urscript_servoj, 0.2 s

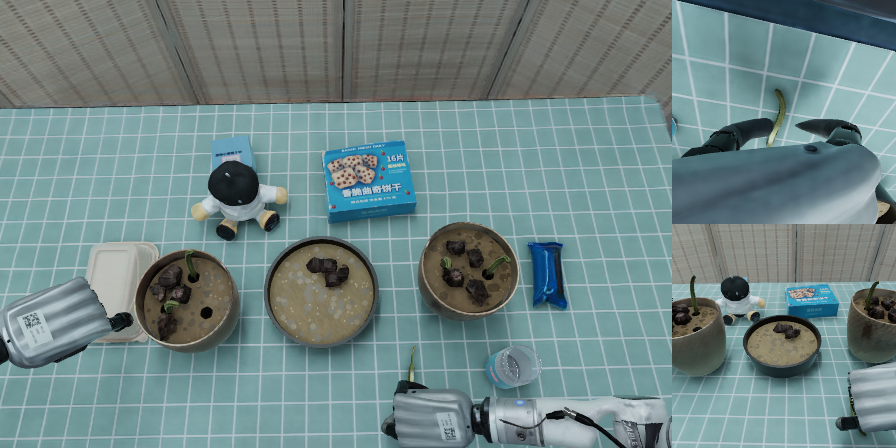R joints 47 -78 -10 -78 -135 59 -12, 247 -136 37, 24 4 -97, -19 98 0, 22, tips 1 105 119, -9 127 142, -13 84 77, -31 89 70, -47 89 61. L joints -64 -47 39 -87 107 75 -2, 349 307 189, 0 0 -100, 50 -86 0, 33, tips -2 93 126, 15 122 152, 17 85 87, 30 82 75, 47 84 65. Camera 220 -23 861, 39 0 -92, -3 -100 -1
servoj([0.8168, -1.3564, -0.1712, -1.3630, -2.3617, 1.0359, -0.2161]) # right
rq_move(200) # right
set_thumb([0.001, 0.105, 0.119]) # right
set_index([-0.009, 0.127, 0.142]) # right
set_middle([-0.013, 0.084, 0.077]) # right
set_ring([-0.031, 0.089, 0.070]) # right
set_little([-0.047, 0.089, 0.061]) # right
servoj([-1.1255, -0.8254, 0.6763, -1.5122, 1.8752, 1.3051, -0.0394]) # left
rq_move(167) # left
set_thumb([-0.002, 0.093, 0.126]) # left
set_index([0.015, 0.122, 0.152]) # left
set_middle([0.017, 0.085, 0.087]) # left
set_ring([0.030, 0.082, 0.075]) # left
set_little([0.047, 0.084, 0.065]) # left

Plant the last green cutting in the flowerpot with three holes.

servoj([0.8007, -1.4234, -0.1797, -1.2704, -2.3684, 1.0607, -0.2064]) # right
rq_move(209) # right
set_index([-0.009, 0.128, 0.142]) # right
rq_move(152) # left
set_thumb([-0.002, 0.093, 0.125]) # left
set_index([0.015, 0.122, 0.151]) # left
